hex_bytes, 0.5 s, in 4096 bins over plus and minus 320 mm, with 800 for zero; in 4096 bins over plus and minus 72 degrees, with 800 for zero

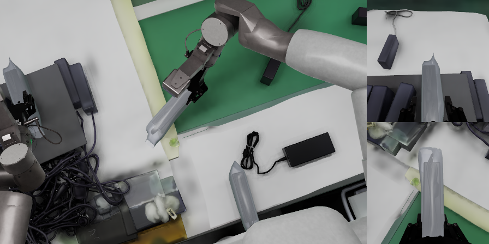R 1 1138 333, -32 87 -38, -76 0 65, 32. L -409 1069 301, -30 61 73, 92 0 39, 47. Camera 1255, 0 97 22, 100 0 0

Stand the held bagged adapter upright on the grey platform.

8007FA8048047FD7FFFFF7E1A177E46D18278E5505
